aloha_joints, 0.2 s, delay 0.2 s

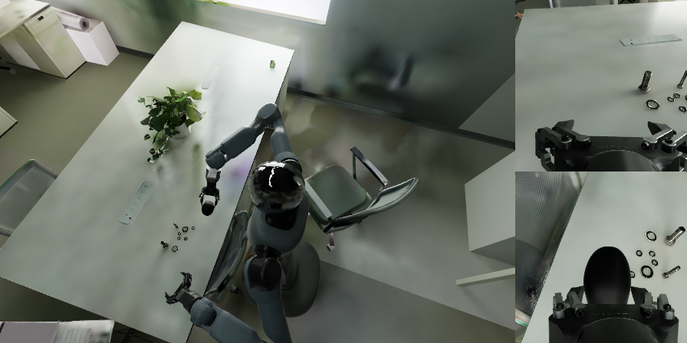R joints -150 -28 104 112 34 -17 -44, 395 -87 153, 5 55 -83, 96 19 18, 66. L joints 103 -42 -55 -126 -50 35 5, 411 322 133, 75 -24 -61, -29 -96 3, 103. Camera -28 362 1448, 15 -49 -86, -96 -29 0
[1.799, -0.730, -0.963, -2.201, -0.873, 0.611, 0.089, 1.00, -2.623, -0.486, 1.815, 1.958, 0.595, -0.298, -0.774, 0.64]

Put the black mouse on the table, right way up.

[1.799, -0.730, -0.963, -2.201, -0.873, 0.611, 0.089, 1.00, -2.615, -0.672, 1.825, 1.942, 0.740, -0.383, -0.694, 0.25]
